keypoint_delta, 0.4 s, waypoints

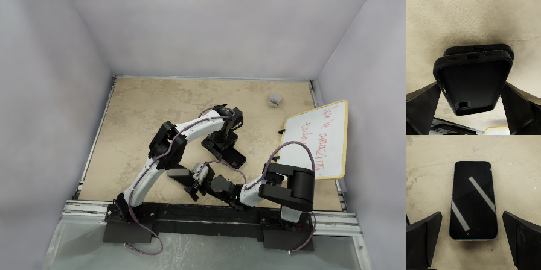R -52 867 271, -80 32 50, 53 -1 85, 87. L 94 886 409, -1 100 -2, 67 2 74, 86. Camera 910, -1 87 49, 100 1 0

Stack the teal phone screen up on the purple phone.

R534452480500507495505505503 L483440491521489518517509511
